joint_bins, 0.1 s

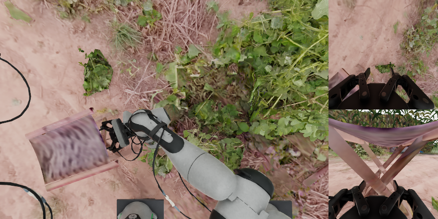R joints 43 73 16 -64 92 126 -139, 364 475 167, -35 92 -18, 93 36 1, 89. L joints 17 24 18 -79 -11 116 -33, 642 685 493, 24 10 -97, 92 -36 19, 70. Camera 487 145 1055, 3 3 -100, -1 -100 -3

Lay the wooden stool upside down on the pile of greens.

128 128 128 128 128 128 128 255 128 128 128 128 128 128 128 201
